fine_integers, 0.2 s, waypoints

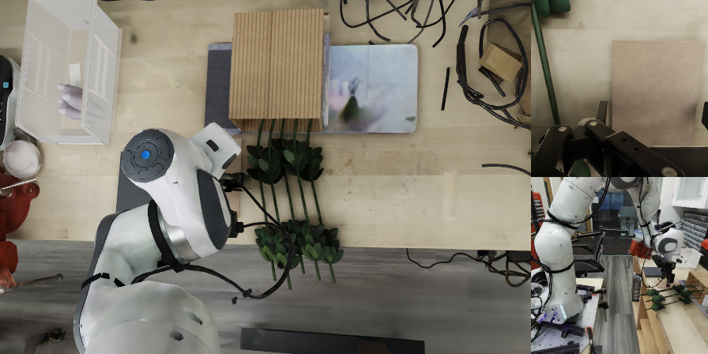R 552 215 15, -2 -1 -100, 0 100 -1, 86. Camera 469 -8 865, 12 15 -98, 2 -99 -15
55207,21524,1477,47,-31236,156,8582

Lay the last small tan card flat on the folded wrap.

56011,21698,174,37,-31436,44,8551
